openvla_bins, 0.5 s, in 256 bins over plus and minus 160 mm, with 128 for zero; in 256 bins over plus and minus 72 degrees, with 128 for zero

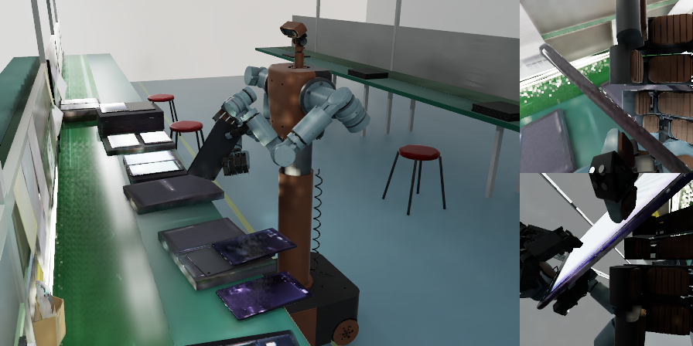R -148 -64 2055, -26 -54 -80, -45 -67 60, 7, tips -72 -81 100, -70 -102 106, -43 -97 93, -14 -82 62, 5 -92 52. L -147 -146 2015, -57 79 -25, -52 -11 85, 7, tips -73 83 100, -71 113 107, -39 93 84, -12 83 62, 8 92 52. Base. Camera 858, 0 -94 -34

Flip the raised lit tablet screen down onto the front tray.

128 126 127 128 128 128 76 127 135 135 121 113 135 117 99 145 128 128 128 128 128 128 129 131 128 128 128 127 0 126 128 128 129 126 127 128 129 129 128 128 128 128 128 128 128 128 128
